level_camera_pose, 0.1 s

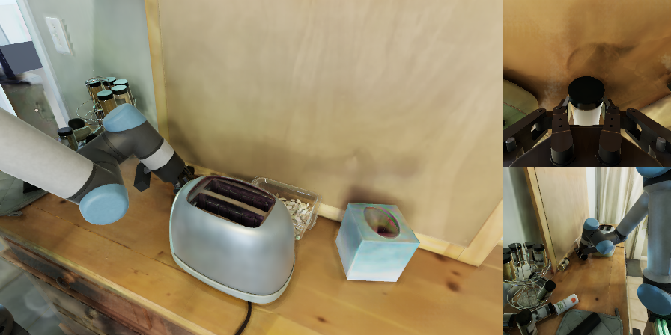R -126 499 560, 49 86 12, -25 0 97, 40. Camera 526, 3 57 82, 100 -5 0
R468625390549586512475500597040

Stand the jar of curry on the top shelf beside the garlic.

R468625390549586512475500597000
